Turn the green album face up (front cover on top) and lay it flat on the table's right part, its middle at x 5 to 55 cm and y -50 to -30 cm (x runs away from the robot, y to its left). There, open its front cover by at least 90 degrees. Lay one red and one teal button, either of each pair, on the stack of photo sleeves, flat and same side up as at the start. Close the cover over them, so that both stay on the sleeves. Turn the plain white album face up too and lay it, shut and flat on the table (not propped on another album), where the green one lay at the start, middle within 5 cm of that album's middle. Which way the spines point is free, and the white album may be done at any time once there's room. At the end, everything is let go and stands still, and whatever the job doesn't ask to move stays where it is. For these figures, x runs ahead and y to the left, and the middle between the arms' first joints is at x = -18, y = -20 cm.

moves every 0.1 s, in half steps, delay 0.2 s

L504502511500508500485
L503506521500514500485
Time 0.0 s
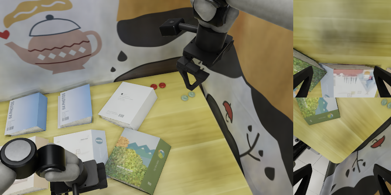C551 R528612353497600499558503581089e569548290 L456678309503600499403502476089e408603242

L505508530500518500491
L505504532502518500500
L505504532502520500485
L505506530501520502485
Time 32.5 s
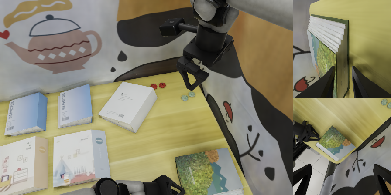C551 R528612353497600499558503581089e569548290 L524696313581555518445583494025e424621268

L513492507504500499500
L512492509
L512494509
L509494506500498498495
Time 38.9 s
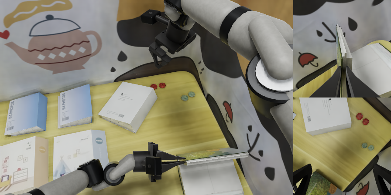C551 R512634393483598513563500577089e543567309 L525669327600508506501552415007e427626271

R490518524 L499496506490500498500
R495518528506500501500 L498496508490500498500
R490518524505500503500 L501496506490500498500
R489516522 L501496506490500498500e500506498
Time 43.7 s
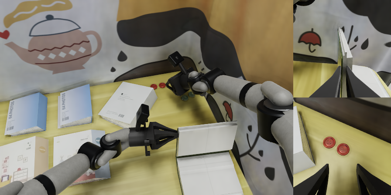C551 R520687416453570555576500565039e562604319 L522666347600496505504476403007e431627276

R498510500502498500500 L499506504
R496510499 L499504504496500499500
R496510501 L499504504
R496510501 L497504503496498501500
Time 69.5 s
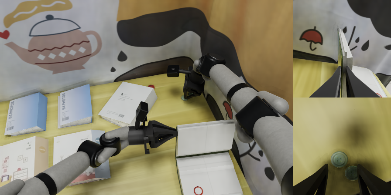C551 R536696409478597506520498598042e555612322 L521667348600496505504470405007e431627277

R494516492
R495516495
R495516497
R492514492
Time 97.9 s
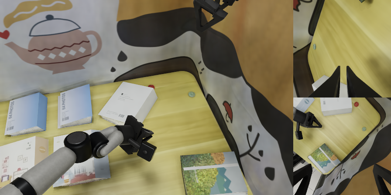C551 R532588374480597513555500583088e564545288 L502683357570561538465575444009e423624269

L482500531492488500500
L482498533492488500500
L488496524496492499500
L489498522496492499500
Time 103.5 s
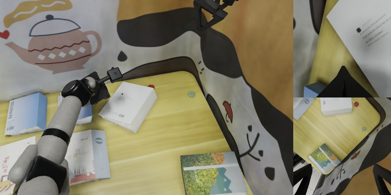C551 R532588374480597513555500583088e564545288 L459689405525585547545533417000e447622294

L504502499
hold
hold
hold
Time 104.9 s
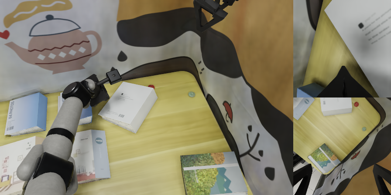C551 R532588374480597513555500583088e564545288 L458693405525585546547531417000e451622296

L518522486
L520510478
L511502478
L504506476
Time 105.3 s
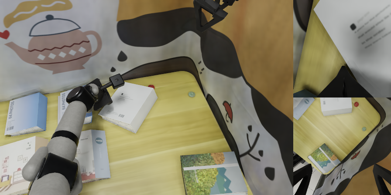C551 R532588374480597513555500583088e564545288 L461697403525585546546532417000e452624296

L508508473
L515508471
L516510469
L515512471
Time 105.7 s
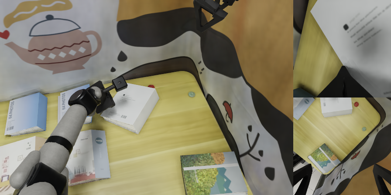C551 R532588374480597513555500583088e564545288 L463696400525585547546532418000e446626292

L518514469
L520514468
L522514466
L524514467
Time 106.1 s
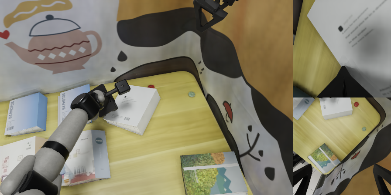C551 R532588374480597513555500583088e564545288 L466696396524584548547533418000e442627288

L522514468
L524516469
L526516467
L529516466
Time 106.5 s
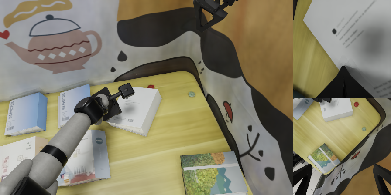C551 R532588374480597513555500583088e564545288 L469695392524584548547534418000e439628286

L531516466
L528516468e494520482
L528518468e496522483
L530518468
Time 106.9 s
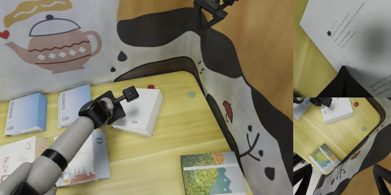C551 R532588374480597513555500583088e564545288 L473695388524584549547534418000e437629284

L528516468
L533516467
L530518468
L519506472502506499508
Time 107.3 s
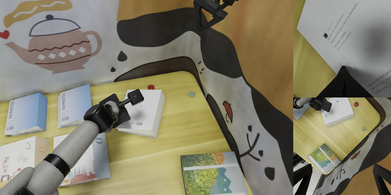C551 R532588374480597513555500583088e564545288 L477695385523584549547534419000e437631282

L507496471506510499508
L498490473510512502508
L495484478512510503500
L496480483514510503500
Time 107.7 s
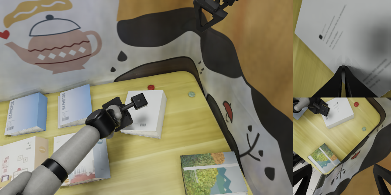C551 R532588374480597513555500583088e564545288 L479694381525583550543537418004e434631279

L499488487508506502500
L497492485509508504510
L498484481515514506510
L499478477519516507507
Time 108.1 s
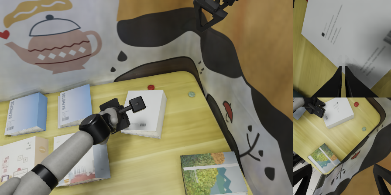C551 R532588374480597513555500583088e564545288 L478690379526580555538543419007e429629275

L494486480515512506500
L502494476519516505514
L505496470527522508513
L505504470517516506508
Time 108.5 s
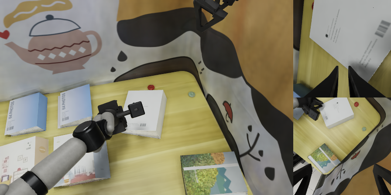C551 R532588374480597513555500583088e564545288 L477685376528574562529555421017e425627271

L503504472517514506514
L508494473525520506514
L508500473519516505509
L503506472517514506515
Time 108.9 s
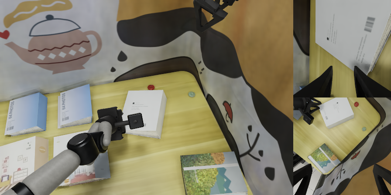C551 R532588374480597513555500583088e564545288 L478684372532565569516568429034e422626266

L508496473521518505514
L511498472519518505508
L507502473517514506514
L510500474518516504514
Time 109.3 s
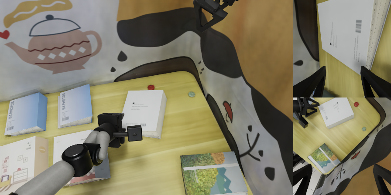C551 R532588374480597513555500583088e564545288 L478683368537556574506578438051e419625262

L512498474516516504509
L508502477514512503500
L505504479512510503514
L507504479510510502513
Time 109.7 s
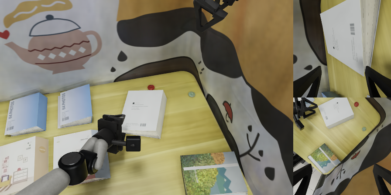C551 R532588374480597513555500583088e564545288 L479682365541549577496585448064e418624259

L507504479510510502508
L505502481510510502500
L505506481508510502500
L502506482508508502500
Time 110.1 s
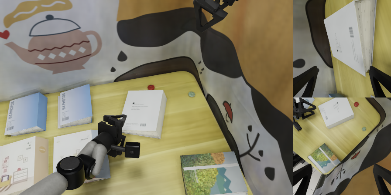C551 R532588374480597513555500583088e564545288 L480681363545543578491589456076e417623258

L504508484504506501500
L504508484504506501514
L504504484508508502514e497512485
L503506480510508502509e498514483
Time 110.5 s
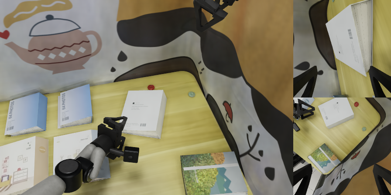C551 R532588374480597513555500583088e564545288 L480681361548540578488591461079e417623257

L505506479508508502500
L510498482508510500500
L510496484510510500500
L506500485508508500500
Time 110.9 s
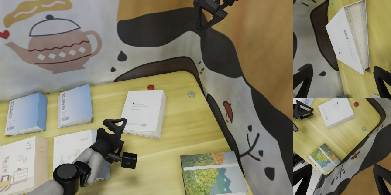C551 R532588374480597513555500583088e564545288 L480682359550537578483593467089e417625255

L503504486
L500508490e499510487
L502506492e498510489
L504506491
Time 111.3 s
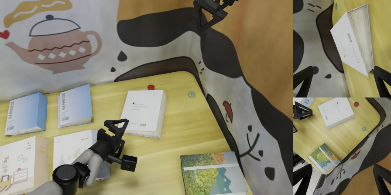C551 R532588374480597513555500583088e564545288 L481680358553533578482594472089e417625255

L509502490
L506500493
L503500497
hold
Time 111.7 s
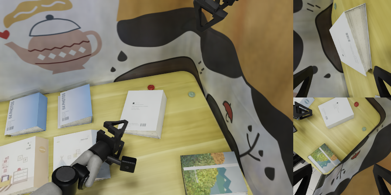C551 R532588374480597513555500583088e564545288 L480681357553533578482594472089e416626254

hold
hold
hold
hold
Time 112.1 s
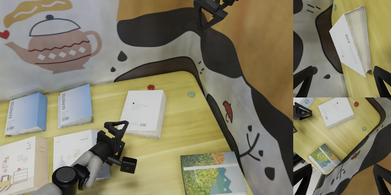C551 R532588374480597513555500583088e564545288 L481681357554533578482594472089e416626254

hold
L492502506497496505500
L487502513496494507500
L481500520498490510500
L481498520498490508500
L483494521498492508500
L486494517499494506500
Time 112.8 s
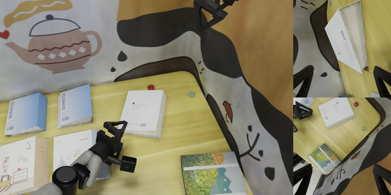C551 R532588374480597513555500583088e564545288 L479683358550538578479593468089e416625254

L488494516499494506500
L488496516499494504500
L490494516499494504500
L490496514497494503500
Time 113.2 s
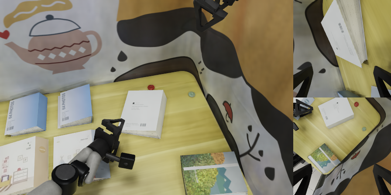C551 R532588374480597513555500583088e564545288 L476683360546541579476591466089e416625254

L488496516499494504500
L490494516499494504500e502506500
L490496514499494504500
L490494514499494504500
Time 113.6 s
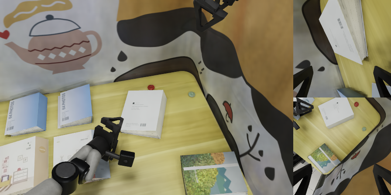C551 R532588374480597513555500583088e564545288 L475683361543544579475590464089e416624255

L491502510497494503500
L493498513499494504500
L493496513499494504500
L491496512499496504500
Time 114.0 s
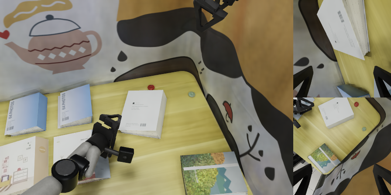C551 R532588374480597513555500583088e564545288 L473682363539546580473589462089e416625255

L491496512499496504500
L493494513
L493496511
L494496507
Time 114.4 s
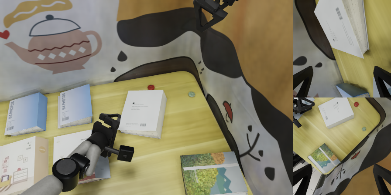C551 R532588374480597513555500583088e564545288 L473683364537548580473588460089e417625255

L494496507
L494496507
L494498507
L497498505
L497500503
L496502501
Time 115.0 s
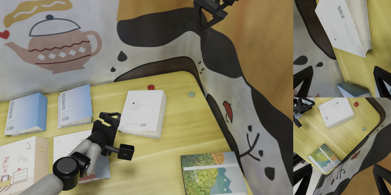C551 R532588374480597513555500583088e564545288 L473682365536547580473588461089e417625255

hold
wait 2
L502508507
L506516516
L510518517
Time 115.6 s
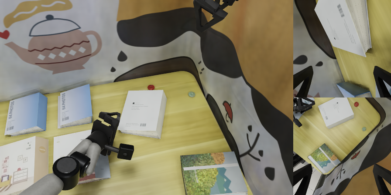C551 R532588374480597513555500583088e564545288 L472683365536548580473588460089e417625256

L512516517
L513520515
L514520512
L514516510
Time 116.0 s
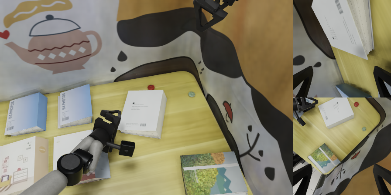C551 R532588374480597513555500583088e564545288 L472685370534547581472588460089e419628259

L512512511
L512508517
L518506521
L521502526
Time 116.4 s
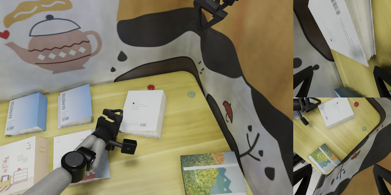C551 R532588374480597513555500583088e564545288 L474688373534547581473588460089e421631261

L517498514
L514486503504504499500
L511474496505504497500
L514466495507506496500
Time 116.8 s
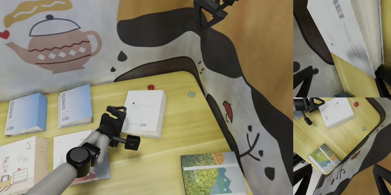C551 R532588374480597513555500583088e564545288 L476689376535548581473588460089e424633264

L513462497507506496500
L511472498505504495500
L515470497511506490500
L519466496516510485500
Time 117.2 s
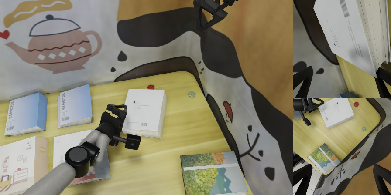C551 R532588374480597513555500583088e564545288 L477685375537545581473589463089e423632263

L522462495517512481500
L516480492510508486500
L515490495515512487500
L518490500524516485500
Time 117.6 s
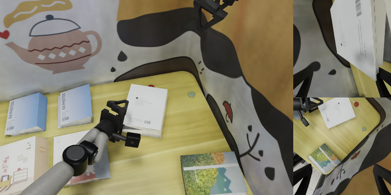C551 R532588374480597513555500583088e564545288 L480678376544534583479594473089e423632263

L519492505528516484500
L526492502527518484500e533554502
L522494501517514488500e530552495
L516508494509506496479
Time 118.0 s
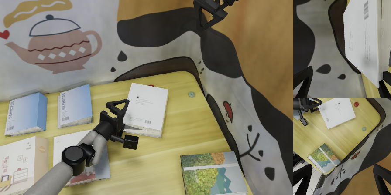C551 R532588374480597513555500583088e564545288 L482676377554516583485598490089e425636264

L515516489505504503479
L510514492504502507488
L508510494503502505500e512528484
L506510493503502505479e515534481
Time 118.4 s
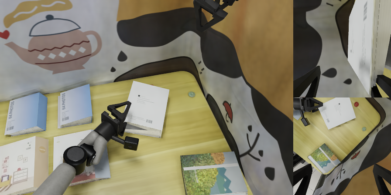C551 R532588374480597513555500583088e564545288 L483676377557510581486599498067e429643263

L511514490503504505479
L514510491502504507488
L514506493503504505500
L510506494504502507479e513522489
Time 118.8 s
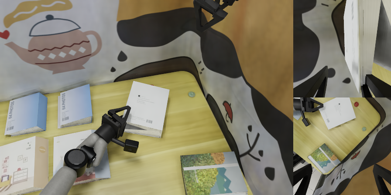C551 R532588374480597513555500583088e564545288 L483679377556511582481598500045e431647261

L512508495506504510479e515526487
L512508493503504505488
L514502493503504503478
L514496495505502505477
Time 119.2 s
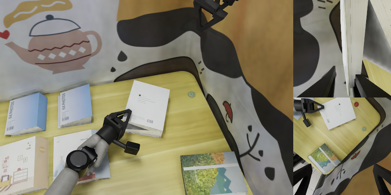C551 R532588374480597513555500583088e564545288 L484680376556512582475597503023e432649260

L512496495503502503489
L512490495502502500495e512520486
L512488495500502500495e512522484
L514490495500502498495
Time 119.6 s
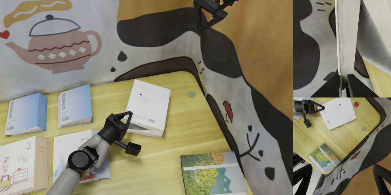C551 R532588374480597513555500583088e564545288 L485681376556513582472596505006e433650259

L514494495
L509492498
L509492498
L507492498
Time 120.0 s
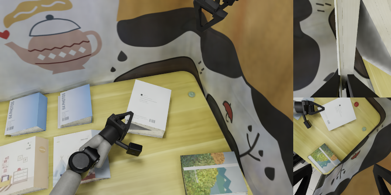C551 R532588374480597513555500583088e564545288 L486680376556513582472596504006e434652258

L507492498
L507492498
L504494499
L502496499
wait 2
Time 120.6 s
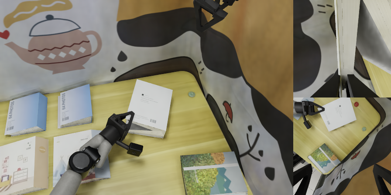C551 R532588374480597513555500583088e564545288 L486680375557513581472596504006e434652258

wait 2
L499490506492500498495
L499480514482498496495
L498474518478498497495
L495470519482498498495
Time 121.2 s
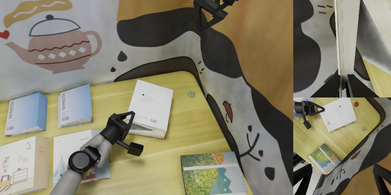C551 R532588374480597513555500583088e564545288 L487679375557515581473596501006e434652258

L495472513475496494495
L496476507466492488495
L496478501465488483495
L494482499467484482495
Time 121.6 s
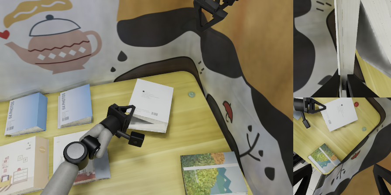C551 R532588374480597513555500583088e564545288 L488675378557527578478596483006e432650259

L496488489467482482495
L500494482465482481495
L506500475465482483495
L507500473468482486495
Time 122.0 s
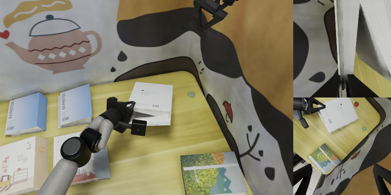C551 R532588374480597513555500583088e564545288 L488669377553537576492592461006e431649257

L508500477478486489495
L511500480477488492495
L515500479473488493495
L520496476473490493495
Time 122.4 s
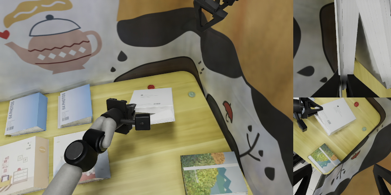C551 R532588374480597513555500583088e564545288 L488668374548546575505584445006e430650254

L521490482474490496495
L524486487474490498495
L527478492476490498495
L526476494476486498495
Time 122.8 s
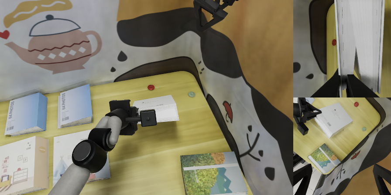C551 R532588374480597513555500583088e564545288 L491668369543559569513571431006e431650256

L524478493476480498495
L520480494482484498495
L519482496481482495495
L517488498474476496495
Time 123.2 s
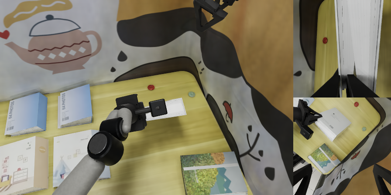C551 R532588374480597513555500583088e564545288 L496665367537569562522558422006e434649263

L514486503473474493495
L510488509473472492495
L502494511472472489495
L499494514470474489495
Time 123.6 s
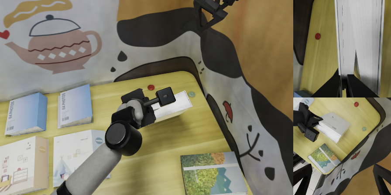C551 R532588374480597513555500583088e564545288 L499662367531578555538543418006e439646272

L498500516468480486495
L494500523468484486495
L493500519478490491495
L494502515480494491495
